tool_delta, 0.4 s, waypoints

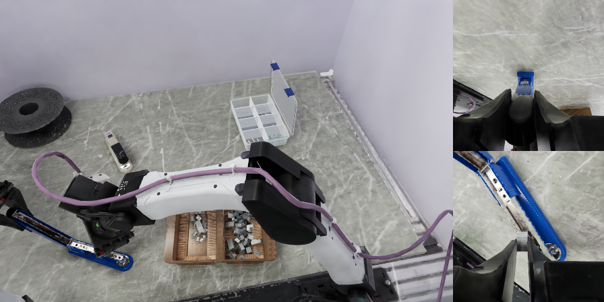R -267 652 260, -54 83 15, 72 36 60, 12. L -448 617 310, 17 98 -5, 27 0 96, 27. Camera 711, 0 77 63, 100 0 0

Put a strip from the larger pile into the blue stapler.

R500503502500500492488 L500500500500500500494
